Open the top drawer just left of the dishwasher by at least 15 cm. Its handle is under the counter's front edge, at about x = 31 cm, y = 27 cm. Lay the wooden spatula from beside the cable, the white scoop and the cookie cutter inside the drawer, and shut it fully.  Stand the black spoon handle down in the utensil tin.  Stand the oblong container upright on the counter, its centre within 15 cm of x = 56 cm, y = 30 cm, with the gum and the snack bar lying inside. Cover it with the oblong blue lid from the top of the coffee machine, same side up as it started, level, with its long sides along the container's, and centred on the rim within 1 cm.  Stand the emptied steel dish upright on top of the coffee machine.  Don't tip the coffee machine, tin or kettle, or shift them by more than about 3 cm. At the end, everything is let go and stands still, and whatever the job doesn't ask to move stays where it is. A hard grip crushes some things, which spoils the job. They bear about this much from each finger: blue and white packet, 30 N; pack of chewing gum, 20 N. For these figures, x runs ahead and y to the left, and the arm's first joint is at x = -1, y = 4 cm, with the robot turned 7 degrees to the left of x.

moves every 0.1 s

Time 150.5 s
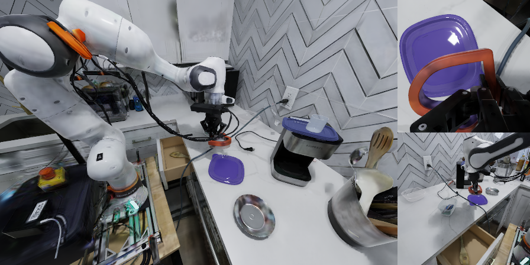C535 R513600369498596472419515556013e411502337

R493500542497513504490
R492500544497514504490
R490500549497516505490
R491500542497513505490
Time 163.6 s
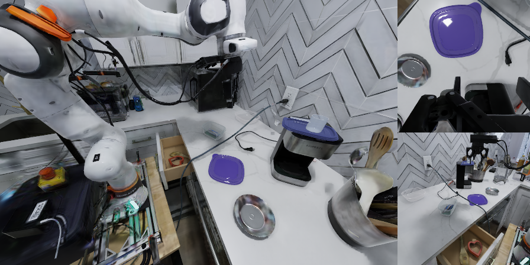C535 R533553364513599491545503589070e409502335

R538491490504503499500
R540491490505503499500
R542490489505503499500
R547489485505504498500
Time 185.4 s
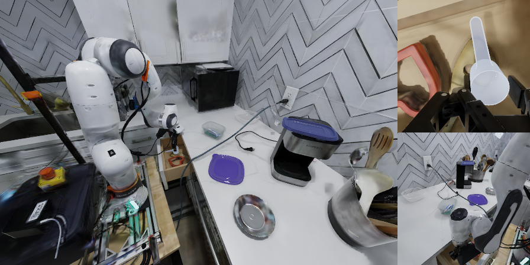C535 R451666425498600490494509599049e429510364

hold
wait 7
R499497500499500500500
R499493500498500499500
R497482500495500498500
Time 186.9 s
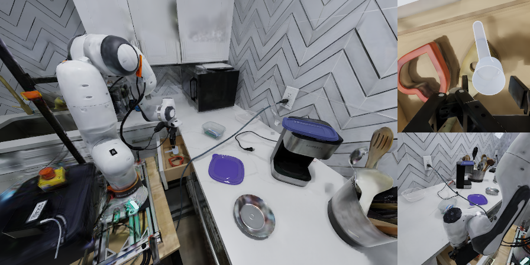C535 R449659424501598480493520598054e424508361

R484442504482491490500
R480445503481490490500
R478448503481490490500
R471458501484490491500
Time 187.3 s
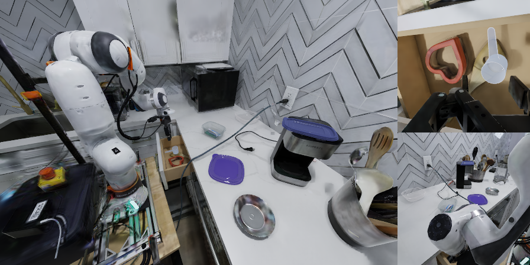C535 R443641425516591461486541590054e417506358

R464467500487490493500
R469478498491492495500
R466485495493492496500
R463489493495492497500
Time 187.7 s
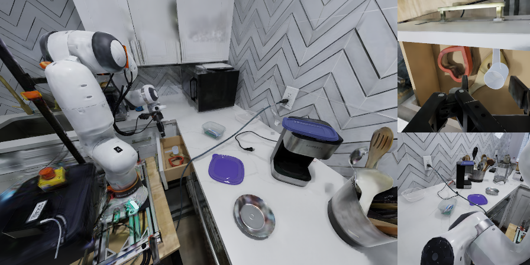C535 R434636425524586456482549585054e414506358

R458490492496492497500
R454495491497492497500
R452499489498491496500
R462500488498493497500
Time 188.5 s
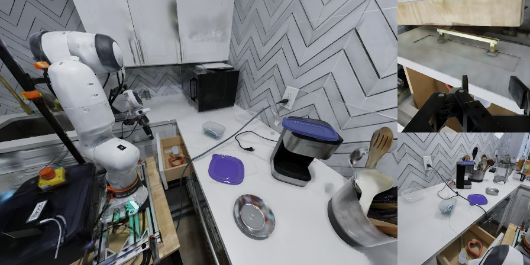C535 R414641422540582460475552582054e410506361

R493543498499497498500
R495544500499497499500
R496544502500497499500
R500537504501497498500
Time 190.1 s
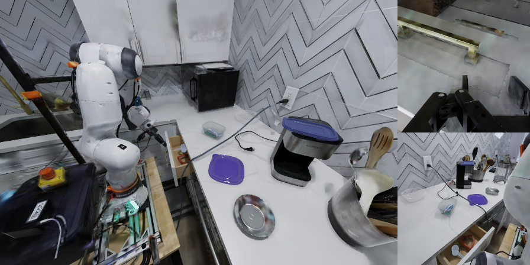C535 R435660430561576480472545585054e418513376

R552496518509495492500
R538496513506496494500
R538497512506497494500
R537497512506496494500
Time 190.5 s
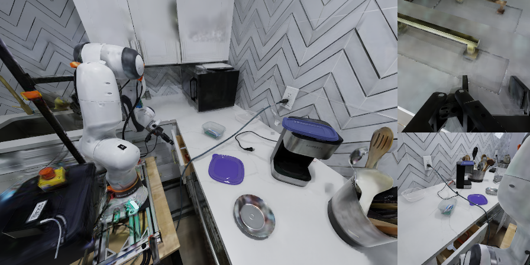C535 R446659434568573488472541587054e419513376

R529499510505497496500
R531500509504498496500
R530500509503498496500
R526501508502499497500
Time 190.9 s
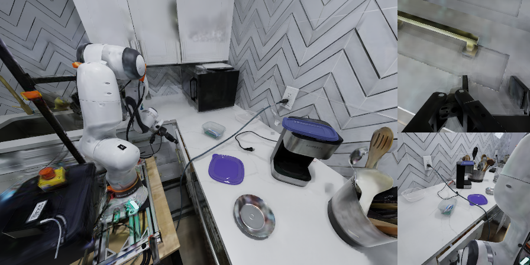C535 R454659436572569494471538588054e421514376

R525501508501499498500
R523501508501500498500
R522501508
R518502506
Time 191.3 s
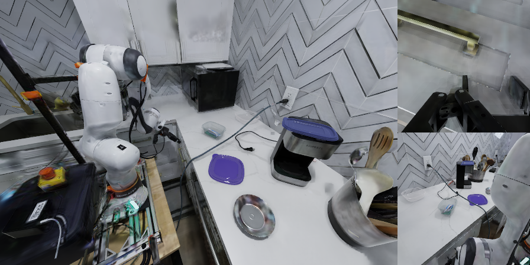C535 R460658438574567497470537588054e422514376

R517502506499500499500
R516502506
R516502506
R516502506499500499500
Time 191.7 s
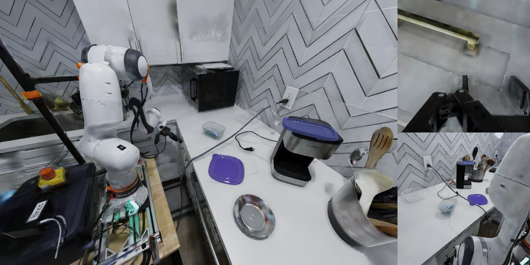C535 R462658439575566498470537588054e423515377

R516502506
R516502506
R513502505
R511502504
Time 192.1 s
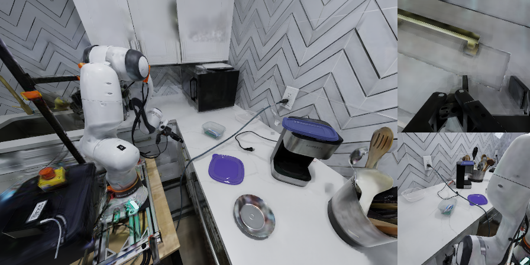C535 R464658440576565498470537588054e424515377

R509502504
R508502503
R507502503
R505501502
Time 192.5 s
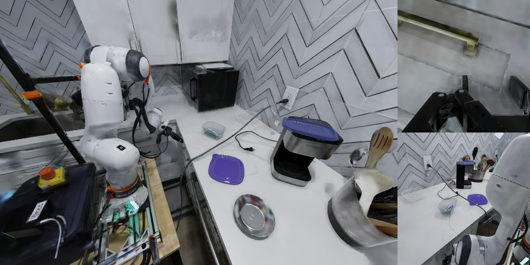C535 R465659440575566498471536588054e424515378

R505501502
R505500502
R505500502
R501499501499500500477
R498498499499500500477
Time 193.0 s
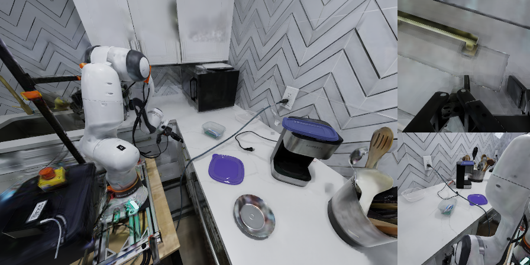C535 R465659440575566498470537588046e424515378

R489493495499501500481
R481488491499501501490
R474474485498504505500
R468461479496507508500
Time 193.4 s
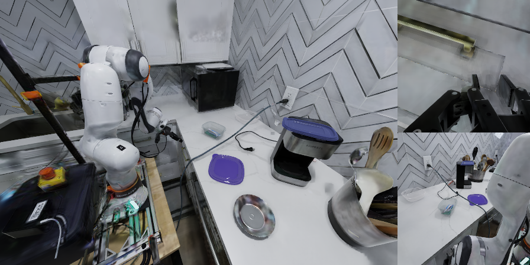C535 R462657440573568496472536589031e423514375

R469444475495509513500
R473432472494510517500
R479426470495511520500
R482424468495511521500
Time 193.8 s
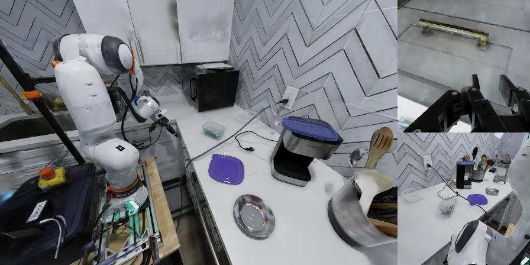C535 R456640436560578482477538590031e416507361

R492429466498511519500
R500434463499510517500
R514442459502510513500
R524448457504510510500
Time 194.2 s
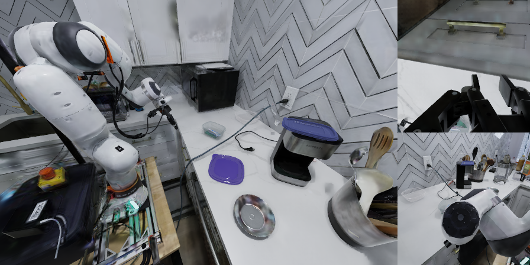C535 R461620429545586477483534592031e408503342

R531452455506510508500
R533454455507510508500
R533454457508509508500
R532455459509509507500
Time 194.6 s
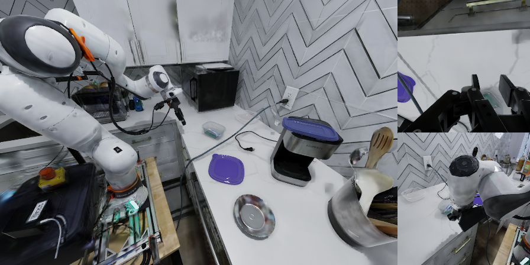C535 R476605418539590479492526596031e403503330

R531455461509509507500
R530455463509509507500
R531454466509509508500
R532454469509509508500
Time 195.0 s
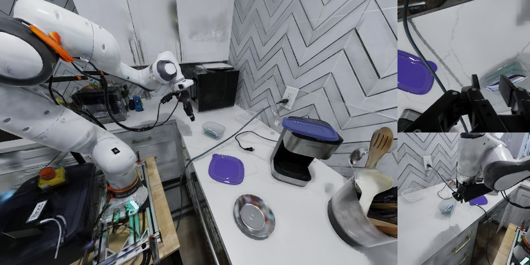C535 R489592407534592483500518598031e399504322

R532454471509509509500
R533454473509509509500
R533454475509508509500
R534454477509508509500
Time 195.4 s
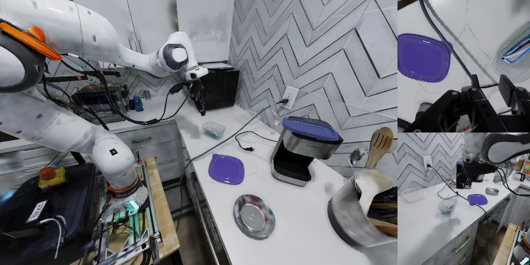C535 R506576394528595489512508599031e399505319

R535456478509508509500
R537458480509508509500
R535467483508507508500
R532475486506506507500
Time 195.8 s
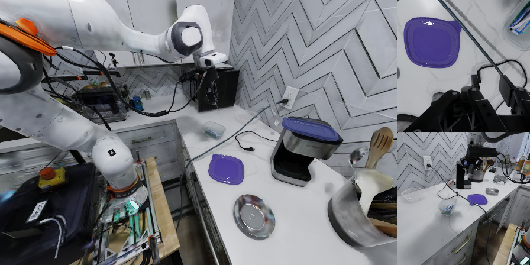C535 R519563383524597494522500598031e402504321

R529481489505505507500
R527487489505504506500
R528490488504503505500
R528492486504503505500
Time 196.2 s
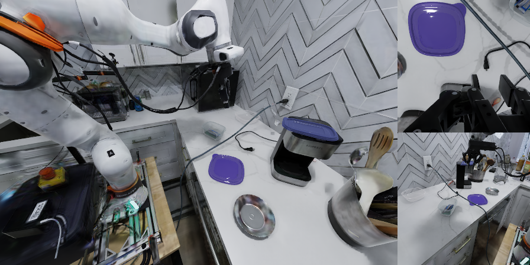C535 R529558376523597495528498596031e406503324

R518495494504502505500
R518495494504502505500
R521494492504502504500
R525493488504502504500
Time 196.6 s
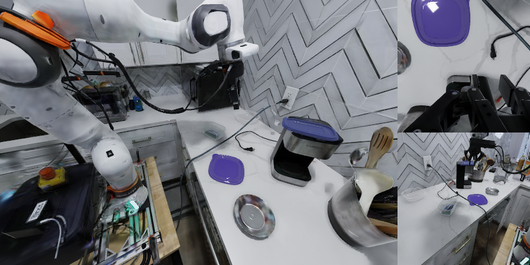C535 R539556367522597496534497594031e411503327

R519495494504501504500
R520495493504501504500
R523495493505502504500
R527494489505503504500
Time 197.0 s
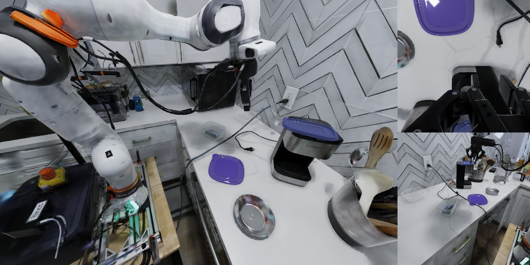C535 R547555360522597496538495592031e416503330

R521495494504502504500
R523495494504502504500
R525494494505502504500
R530493490505502503500
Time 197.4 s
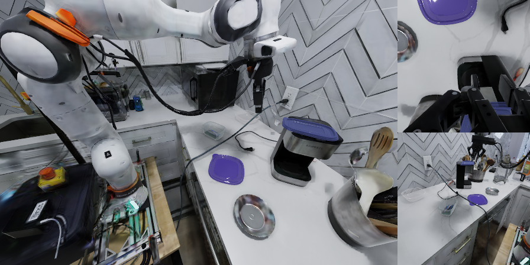C535 R554553354522598497542494591031e421503333

R523495495504501503500
R525495494504501503500
R527494494505502503500
R532493489505503503500
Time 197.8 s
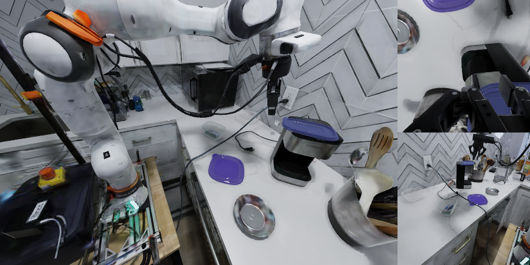C535 R563552345522598498547492588031e429505337

R525494494505501503500
R528494494504501503500
R530494494504502503500
R533492491505502502500
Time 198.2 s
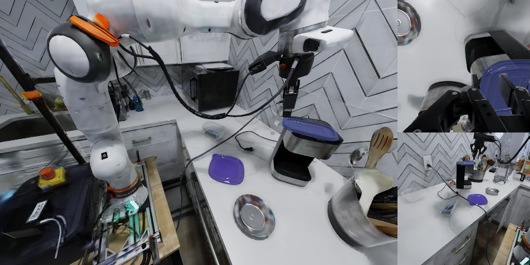C535 R571550338521598498551491586031e438507340

R528494495504501502500
R526495497504501502500
R523495500504500502500
R522495502504500501500
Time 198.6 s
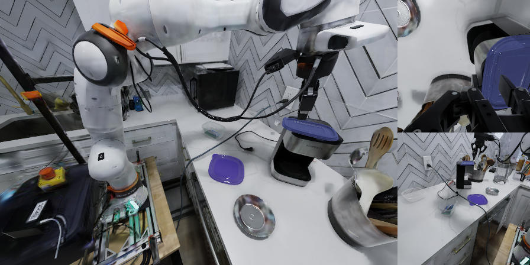C535 R577549332520598499554490584031e447511342

R519495503504500501500
R516495505504499501500
R513495507504499501500
R511495508504498501500
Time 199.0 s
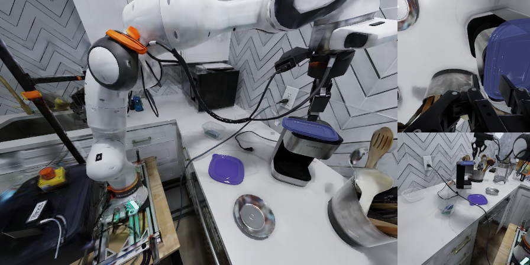C535 R583548329520598499556489582031e454515342

R510496508504498501500
R509496508504498501500
R509496508504498501500
R507497510504498501500
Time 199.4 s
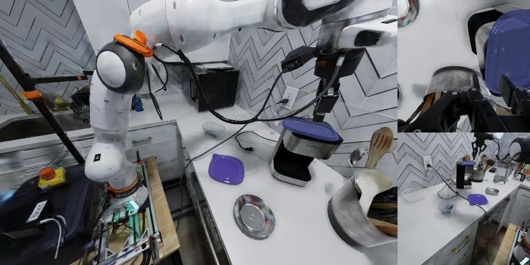C535 R585548327520598499557490582031e457517342

R505497512504498501500
R503498514504498501500
R502497515504497501500
R501497515504497500500
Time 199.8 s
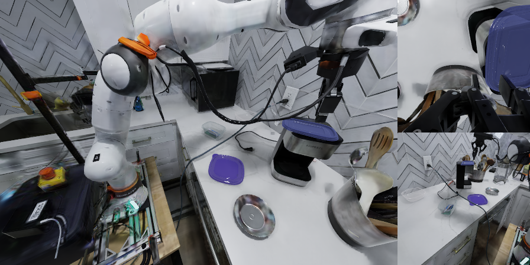C535 R586548327520598499557490582031e459519342

R500497515505497500500
R500498512504498500500
R499499508
R500500503
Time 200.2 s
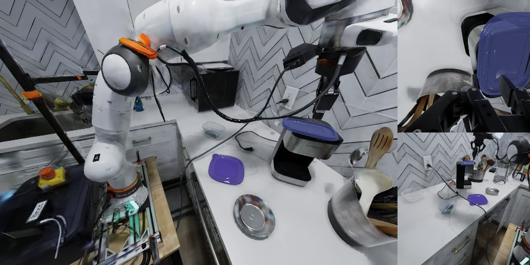C535 R586547330520598502555487582031e460519342

hold
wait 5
R500503501500500501500
R501505501
R503513501500499503500
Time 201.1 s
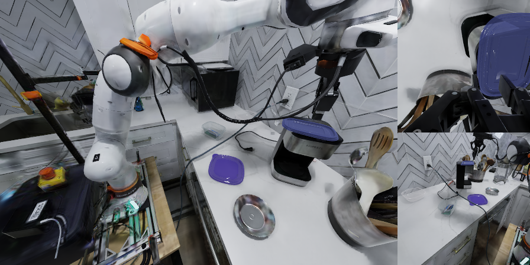C535 R586548330519598503555487582031e460520342

R505520501500498505500
R507527501499497506500
R509530500499498505500
R509524500499498504500
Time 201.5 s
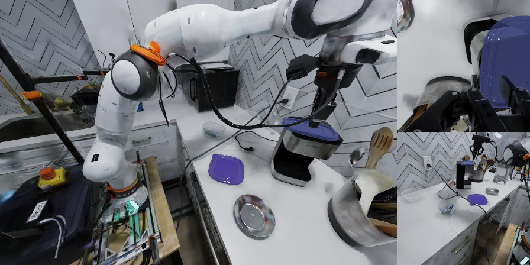C535 R587555330514599503554490583031e464522342

R507520501499499503500
R505514501
R503512501
R502509502
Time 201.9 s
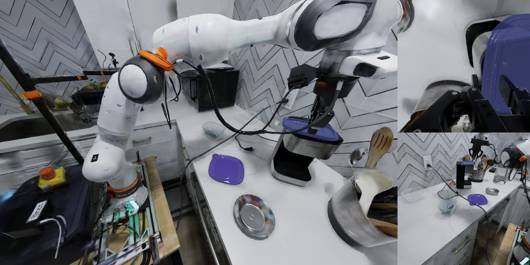C535 R589561330510599502554492584031e467525342

R502508501
R502509501
R502510501
R502509502
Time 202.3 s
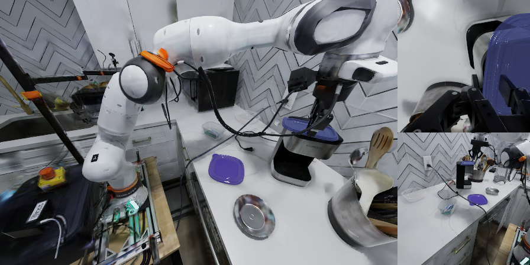C535 R589564330510599502554493584031e467525342

R502508502
R501507503
R501505503
R500504503
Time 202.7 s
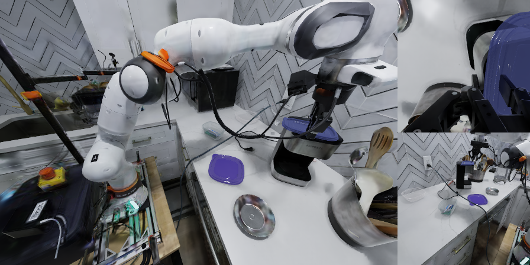C535 R589565330510599503554492584031e467525342

R500502503
R500502503
R499501503
R499501503
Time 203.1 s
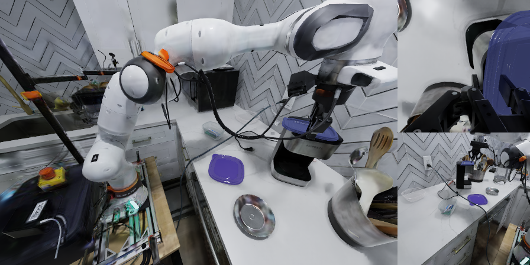C535 R590566330511599503554492584031e467525343

R498501502
R496500501
R496500499
R496499498
